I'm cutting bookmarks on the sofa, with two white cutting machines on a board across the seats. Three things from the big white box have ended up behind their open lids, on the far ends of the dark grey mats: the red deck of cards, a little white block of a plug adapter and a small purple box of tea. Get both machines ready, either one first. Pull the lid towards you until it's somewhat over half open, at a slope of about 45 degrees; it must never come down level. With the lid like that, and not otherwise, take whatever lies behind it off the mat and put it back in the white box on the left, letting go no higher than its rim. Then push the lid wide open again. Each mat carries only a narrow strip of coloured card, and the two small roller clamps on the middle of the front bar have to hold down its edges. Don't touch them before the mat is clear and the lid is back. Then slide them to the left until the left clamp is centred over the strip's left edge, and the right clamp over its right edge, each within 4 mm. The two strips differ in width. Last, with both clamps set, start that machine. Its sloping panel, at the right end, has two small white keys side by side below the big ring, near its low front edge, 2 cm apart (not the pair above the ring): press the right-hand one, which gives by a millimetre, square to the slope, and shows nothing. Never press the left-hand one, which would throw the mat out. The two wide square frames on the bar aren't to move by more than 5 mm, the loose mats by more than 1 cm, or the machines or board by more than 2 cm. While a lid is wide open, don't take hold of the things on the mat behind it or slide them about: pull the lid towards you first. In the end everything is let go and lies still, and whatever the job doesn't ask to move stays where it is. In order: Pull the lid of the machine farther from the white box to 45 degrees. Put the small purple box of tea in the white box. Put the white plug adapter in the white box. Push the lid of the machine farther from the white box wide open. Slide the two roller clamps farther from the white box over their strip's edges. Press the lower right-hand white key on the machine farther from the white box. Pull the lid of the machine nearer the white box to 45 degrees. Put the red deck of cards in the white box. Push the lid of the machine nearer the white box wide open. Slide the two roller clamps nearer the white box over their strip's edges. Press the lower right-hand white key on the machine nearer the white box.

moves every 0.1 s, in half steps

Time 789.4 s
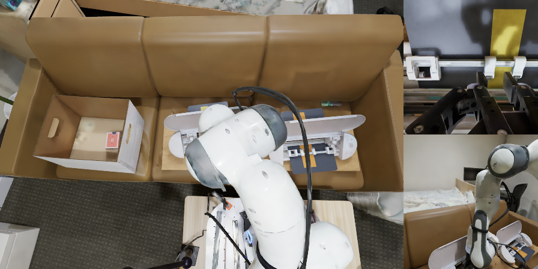C574 R505779315499599512401500488029e516615276

R580426465475500497500
R573442470477500498500
R560452478484500498500
R536470489492500498500
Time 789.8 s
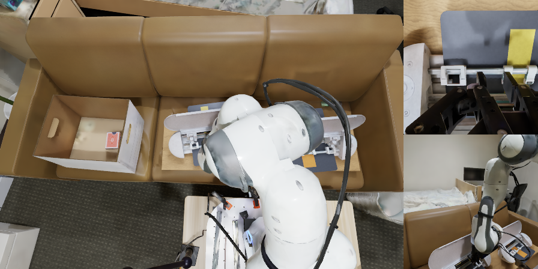C574 R515771310500600500401500489029e526604275

R518484495
R507494500
R505498504
R508500509
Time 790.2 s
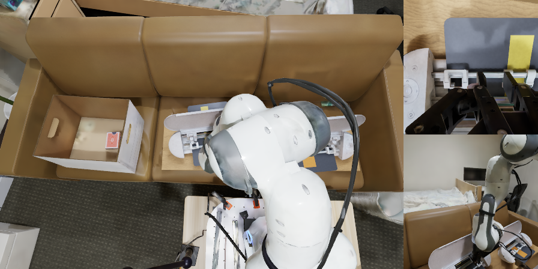C574 R515770309500600499401500489029e528602274

R508498512
R508498512
R508498512
R505500508
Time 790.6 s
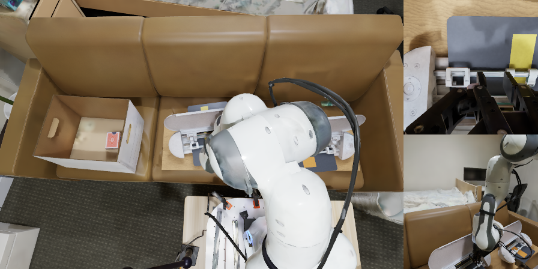C574 R516769309500600499401500488029e528602274

R502500506
R498502504
R498502504
R498502504
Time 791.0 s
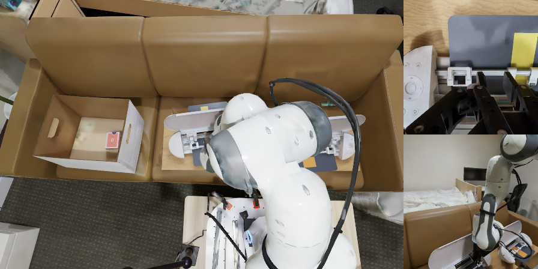C574 R516769310500600499401500489029e528602274

R498502504
hold
hold
hold
hold
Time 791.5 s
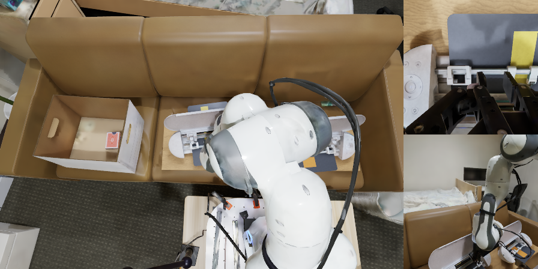C574 R516769310500600500401500489029e528602274

R548508493500500500471
R598512487500500500471
R635516480500500500473
R652520474501498502484
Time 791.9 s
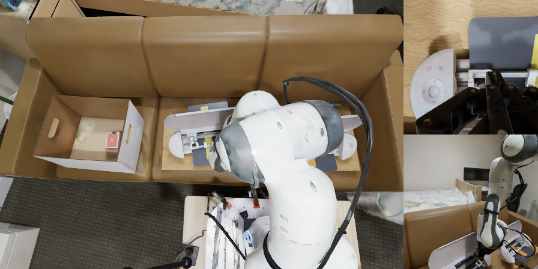C574 R529770310501600500400501491003e534602276

R640520474499496503495
R623518473499494503500
R589522483499494503500
R565526494501494502500
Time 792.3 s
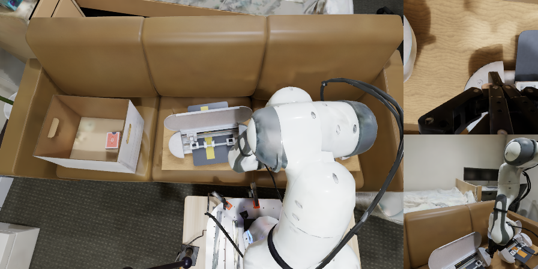C574 R548772307500600499400500491000e547604280

R537534505501494502500
R519542514501494502500
R508538516500494500500
R503532515500494500500
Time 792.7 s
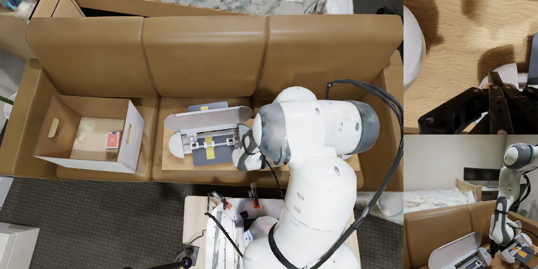C574 R551776308500600499400500491000e550608282

R500528512500494500500
R499524510500494500500
R498528511500494500500
R499532513500494500500
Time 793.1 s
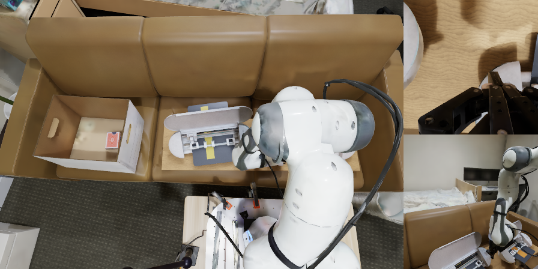C574 R551778309500600499400500491000e550610283

R497534514500494500500
R497536514500494500500
R498530511500494500500
R495526508500494500500
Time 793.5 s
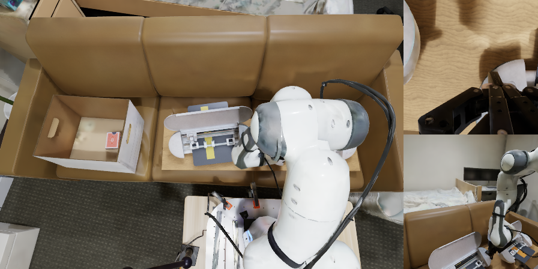C574 R551781311500600499400500491000e550613285

R496518505500494500500
R497514502500494500500
R496512500500494500500
R496510500500494500500
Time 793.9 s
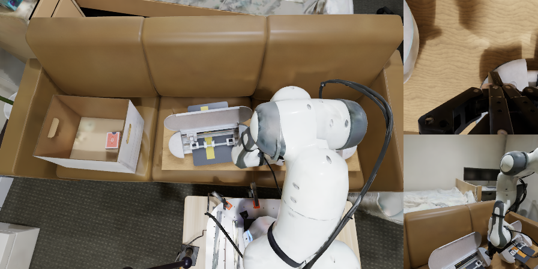C574 R551782312500600499400500490000e550614285

R496510500
R498508501
R498508501
R498508501
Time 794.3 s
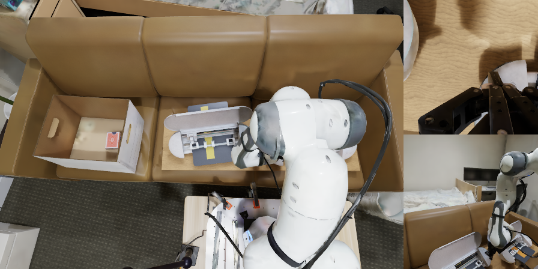C574 R551783311500600499401500488000e550614286

R498508501
R498508501
R498508501
R498508501
R498508501
R498508501
R498508501
R500470478
R503430457
R504418450
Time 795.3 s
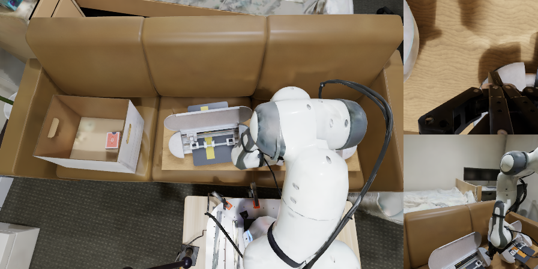C574 R551781310500600499401500488000e550613285

R506408451
R505422463
R506442472
R508458478
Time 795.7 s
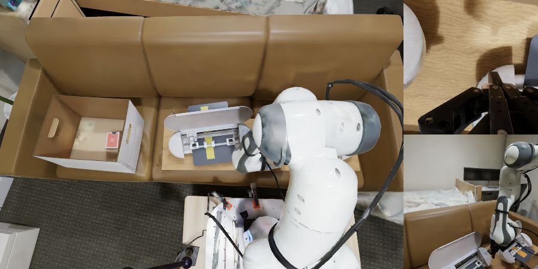C574 R550774307500600500401500488000e550606281

R507470481
R507474486
R507476486
R507476488
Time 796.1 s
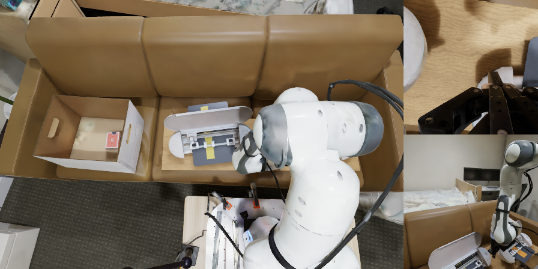C574 R551773305500600500401500488000e550604280

R506482491
R506488494
R505496497
R504502500
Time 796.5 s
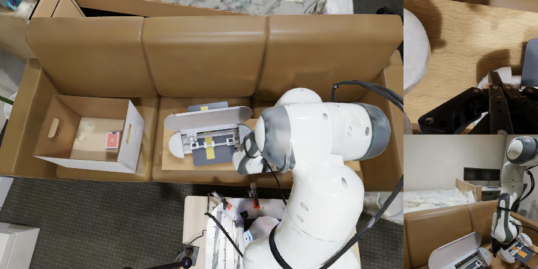C574 R551770304500600500401500489000e550602278

R503504501
R501506502
R499506503
R499506503
R499506503
R499506503
R499506503
R499506503
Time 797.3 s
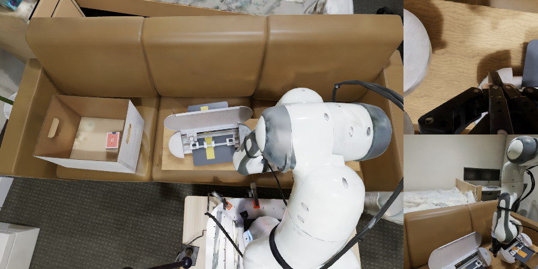C574 R552770304500600499401500489000e551601278

R499458503500500500540
R499410503500500500540
R499366503501500502540
R496332498501500502540
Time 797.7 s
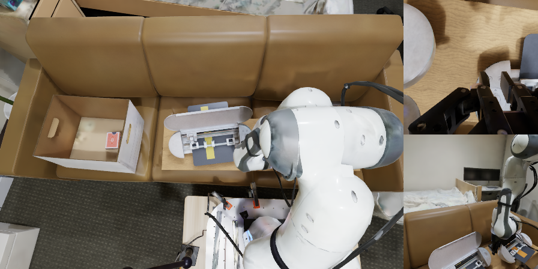C574 R552762306500600499401500489027e551595272

R498336489503500501540
R500354481502498499540
R499388477502498499540
R497418476500498500537
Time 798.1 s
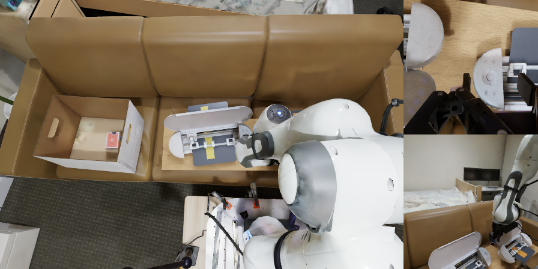C574 R552745307500600499401500489062e553581256

R496448479500500500527
R498470482500500500517
R497484485503500501507
R497490488
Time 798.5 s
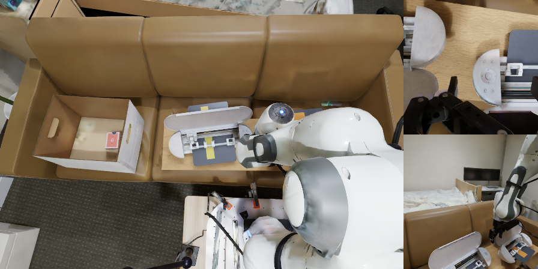C574 R552739305500600499401500488089e553577249

R496490491
R497490495
R496490498
R497492499
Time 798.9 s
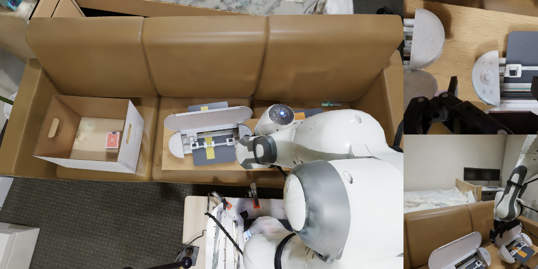C574 R552739305500600499401500488089e553577248

R497494499
hold
hold
hold
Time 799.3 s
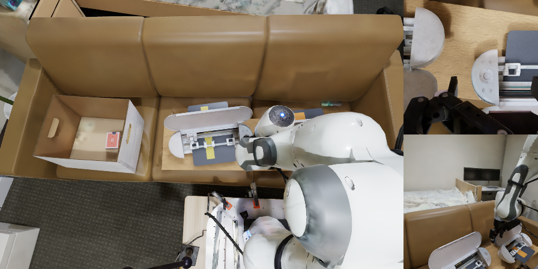C574 R551738304500600500401500488089e553576247

hold
hold
hold
hold
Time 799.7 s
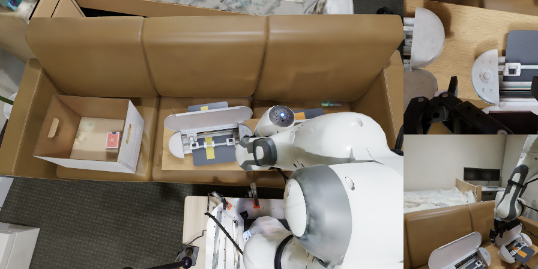C574 R551738304500600500401500488089e553576247

hold
hold
hold
hold
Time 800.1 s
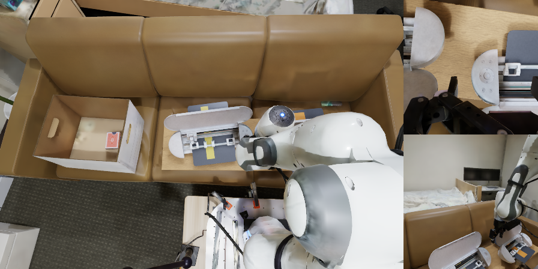C574 R551738304500600500401500488089e553576247

hold
hold
hold
hold
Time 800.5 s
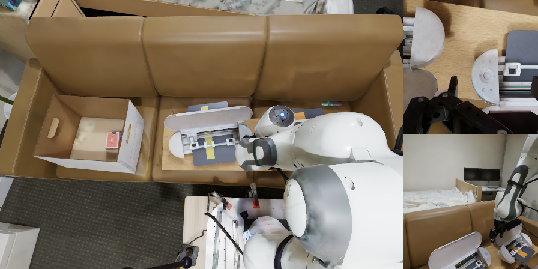C574 R551738304500600500401500488089e553576247

done
